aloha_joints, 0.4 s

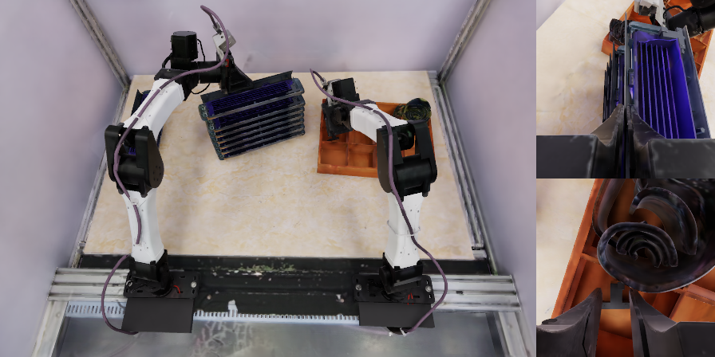R joints 15 121 86 -19 1 -2, 492 -181 37, 56 14 -81, 26 -97 1, 26. L joints -10 124 110 -16 60 11, 515 70 233, 27 -93 -24, -91 -33 26, 4. Camera -184 -40 956, 48 6 -88, 3 -100 -6
[-0.170, 2.159, 1.928, -0.272, 1.055, 0.190, 0.04, 0.257, 2.104, 1.498, -0.327, 0.012, -0.027, 0.30]

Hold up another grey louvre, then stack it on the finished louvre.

[-0.174, 2.204, 1.895, -0.199, 1.042, 0.183, 0.00, 0.256, 2.136, 1.489, -0.304, 0.019, -0.011, 0.30]
